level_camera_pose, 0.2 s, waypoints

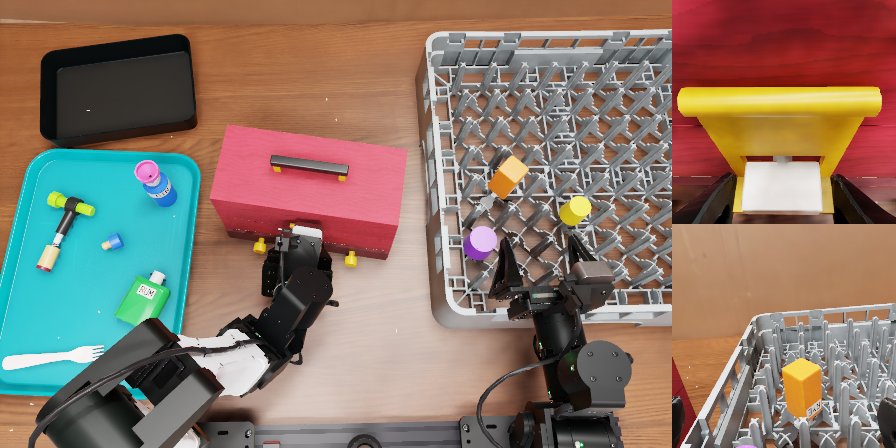R 275 713 221, -9 2 100, 99 11 8, 88. L -44 854 263, 12 52 85, 99 2 -15, 43. Camera 907, 1 94 33, 100 -1 0
R569678305491502600599511508088 L489713316512552585599502485043

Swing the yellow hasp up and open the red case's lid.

L487711309511552585599501486039
